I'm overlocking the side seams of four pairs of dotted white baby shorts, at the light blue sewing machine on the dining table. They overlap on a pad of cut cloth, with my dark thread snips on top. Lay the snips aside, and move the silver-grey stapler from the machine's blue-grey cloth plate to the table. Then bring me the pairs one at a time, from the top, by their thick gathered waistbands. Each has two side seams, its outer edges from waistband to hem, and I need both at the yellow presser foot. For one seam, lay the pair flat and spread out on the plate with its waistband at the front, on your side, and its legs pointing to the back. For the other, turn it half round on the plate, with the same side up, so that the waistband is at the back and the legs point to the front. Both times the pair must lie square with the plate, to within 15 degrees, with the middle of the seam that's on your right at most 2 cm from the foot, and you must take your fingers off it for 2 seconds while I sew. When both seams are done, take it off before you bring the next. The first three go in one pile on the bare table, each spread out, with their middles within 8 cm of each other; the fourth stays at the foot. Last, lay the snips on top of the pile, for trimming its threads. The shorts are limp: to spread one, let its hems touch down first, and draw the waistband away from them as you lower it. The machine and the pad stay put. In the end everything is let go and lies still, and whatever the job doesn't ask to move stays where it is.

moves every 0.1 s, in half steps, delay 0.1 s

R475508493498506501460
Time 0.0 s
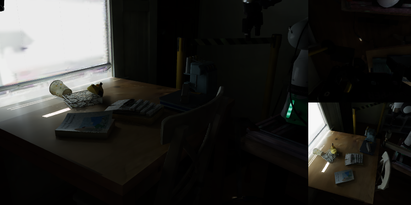C519 R618533565517598511430519432088e679454463

R452516488499512503460
R423526482497518503460
R405530481498522505461
R399532481498524505471
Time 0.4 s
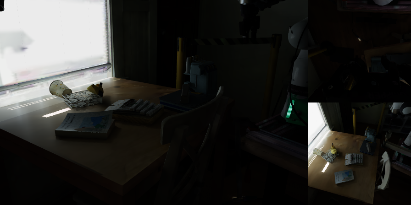C519 R612536563516598509426518435060e678452465

R420522490497520503481
R420520490497520503491
R415520488496522506500
R402524484496524506500
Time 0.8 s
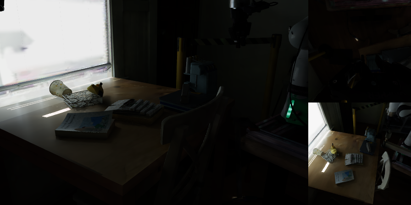C519 R601540560516599507420517442036e672448471

R419518488498518505500
R415522488498520505500
R410522486498522505500
R402526482496524506500
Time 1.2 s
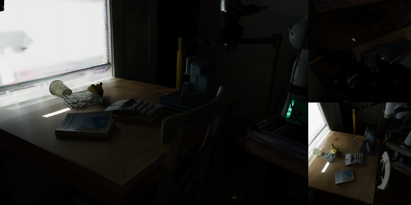C519 R590544558514599506415515449036e667444476

R418520486498520505500
R416522485496520506500
R411524485496522506500
R401526481496524506500
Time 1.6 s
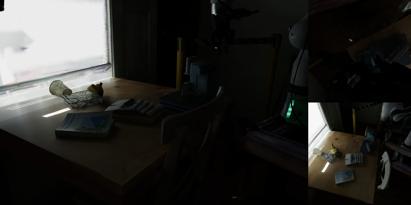C519 R579547555512599504410513458036e660442482

R416522485498520505500
R413524484498520505500
R409524484496522506500
R401526481496524506500
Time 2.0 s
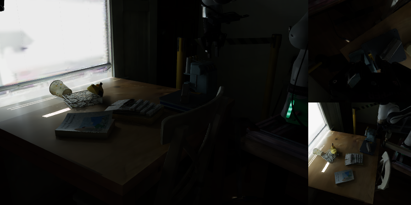C519 R568551552510599503407511466036e654440488

R415522483496520506500
R413524484496520506500
R409526484496522506500
R402528482499524507500
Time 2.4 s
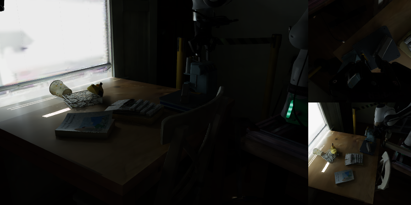C519 R557555549508600501404508475036e647439494

R418522486498520505500
R417524487498520505500
R414524490500520504500
R403528491502522504500
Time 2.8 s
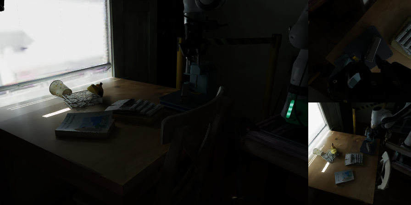C519 R546558546505600499401505484036e640439501

R419524493502518504500
R416526490500520504500
R411528489500520504500
R401530487502522504500
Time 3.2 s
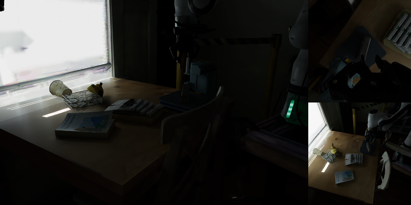C519 R535562544503600500400503493036e633441508

R417524489501518502500
R414528486499518503500
R410530488499520503500
R401532485502522504500
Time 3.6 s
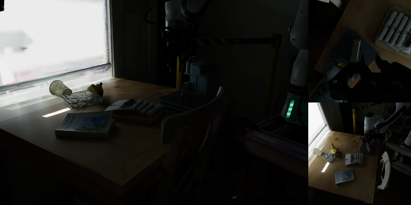C519 R524566541502600500400502502036e625444516

R417526489502518504500
R413530489501518502500
R410530492501520502500
R401534491501522502500
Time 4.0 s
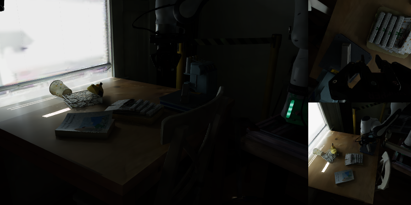C519 R513570538501600500401501511036e617449522

R419528493501518502500
R418532491500518500500
R414532492502520499500
R406534492502522499500
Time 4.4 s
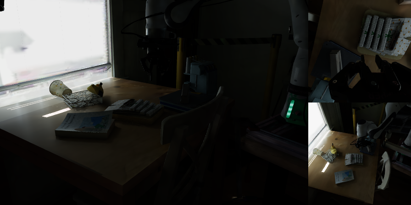C519 R502574535499600499402499519036e609455525

R423528493501518497500
R423530493500516496500
R427528496502516495500
R428524498502518495500
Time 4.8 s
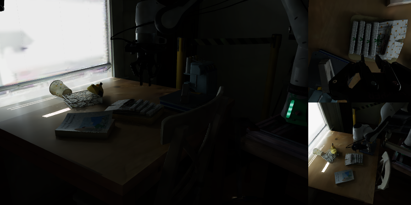C519 R491579532498600499404499527036e600462527

R433522495503516497500
R445518499503514497500
R455514501503512497500
R463510505504510494500
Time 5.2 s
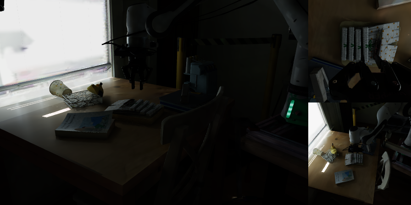C519 R482583530498600498406499533036e593469527

R470508506505508496500
R472506505505508496500
R476504506503508497500
R478504505503506497500
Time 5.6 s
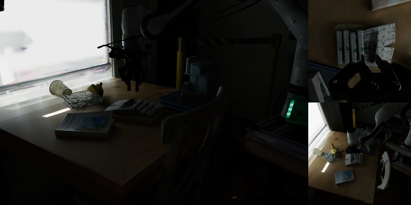C519 R478584530498600499407499536036e590473527

R480504504503506497500
R483502505505506496500
R489500505505506496500
R492498508505504496500
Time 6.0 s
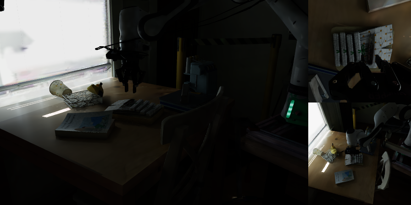C519 R475585529498600498407499538036e588475527

R497496508505504496500
R499496509503502497500
R502496510503502497500
R502496510503502497500
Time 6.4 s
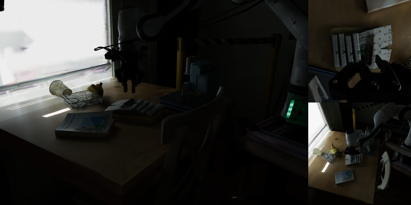C519 R474586529498600499408499538036e587476526

R501496508
R500498504
hold
hold
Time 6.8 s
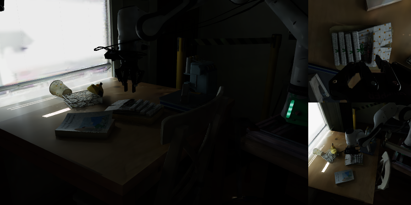C519 R475585530499600500408500539036e587477526

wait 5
R497524503
R495544509
R493546509
R489552509
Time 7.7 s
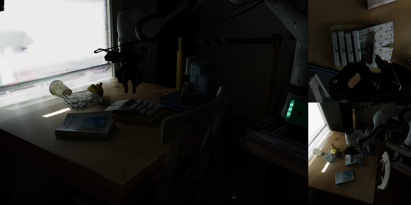C519 R475588531501600500408501539036e586478526

R483548507
R481542506
R480536504
R481526501
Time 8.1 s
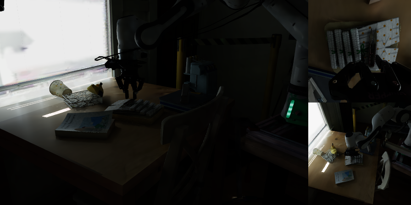C519 R475595532502600500408502540036e584482527

R483520501
R483518501
R485518500
R487516501
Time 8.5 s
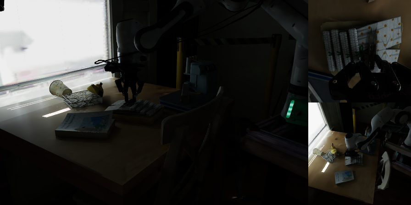C519 R475598532502600500408502540036e583484527

R487518501
R487518501
R487514501
R488512498
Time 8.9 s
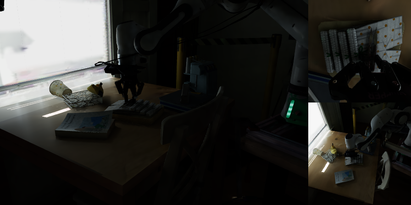C519 R474600533502600500408502540036e582485527

R488512498
R488512498
R488512498
R488512498
R491510499
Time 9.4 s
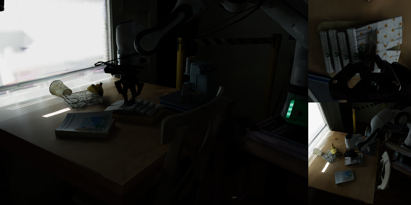C519 R474600533501600500408501540036e582485527

R495510498
R497510499
R499510498
R499510498
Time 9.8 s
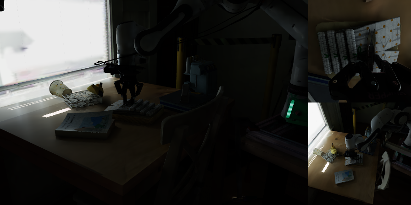C519 R473600533500600500408500540036e582485527

R499508498500498500464
R499506498500498500464
R502506499500498500468
R503508501500498500478
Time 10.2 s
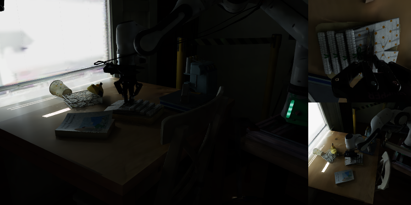C519 R472599532500600500408500540020e582485527

R503508501500498500483
R503508501500498500483
R503508501499498498483
R503508501
R503508501
R504508500
R504508500
R504508500
R511488500
R518468497
R543456489
R569442478
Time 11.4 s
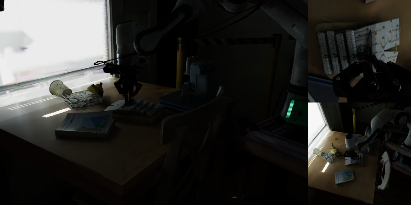C519 R472599532500600500408500539017e583484527

R582438474
R602438470
R618444466
R624452464
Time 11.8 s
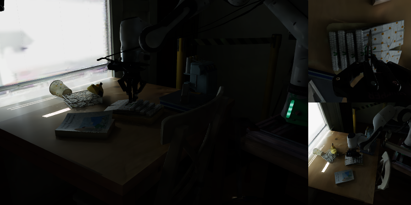C519 R478595530500600501407499537017e586477526

R632466462
R634478462
R630486463
R624504466
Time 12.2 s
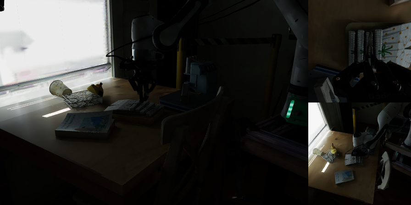C519 R491594525500600501407500537017e593468524

R617520469
R607528471
R597534477
R583530485
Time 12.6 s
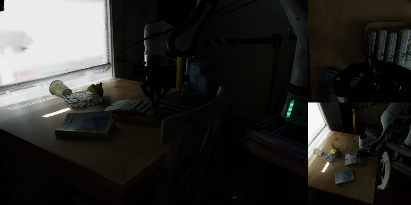C519 R504600520501600500407501537017e598463523

R570524490
R568524491
R566536492500504496490
R566544492501504491490
